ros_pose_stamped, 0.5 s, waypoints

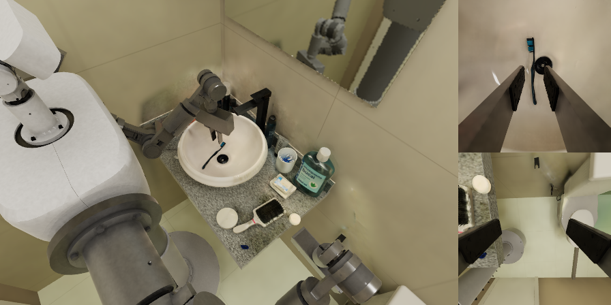R 394 -427 128, 24 1 -97, -3 -100 -2, 94. L 450 160 133, 6 -5 -100, 30 -95 6, 26. Camera 71 -413 955, 37 47 -80, 79 -61 0
right_pose: {position: {x: 0.3936, y: -0.4272, z: 0.1279}, orientation: {x: -0.992, y: 0.017, z: -0.121, w: 0.009}}
right_gripper: {position: 0.0939}
left_pose: {position: {x: 0.4496, y: 0.1604, z: 0.1331}, orientation: {x: 0.987, y: 0.153, z: 0.028, w: 0.028}}
left_gripper: {position: 0.0256}

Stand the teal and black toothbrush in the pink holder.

right_pose: {position: {x: 0.3936, y: -0.4272, z: 0.1279}, orientation: {x: -0.992, y: 0.016, z: -0.122, w: 0.009}}
left_pose: {position: {x: 0.4501, y: 0.1545, z: 0.0991}, orientation: {x: 0.990, y: 0.139, z: 0.001, w: 0.023}}
left_gripper: {position: 0.0265}
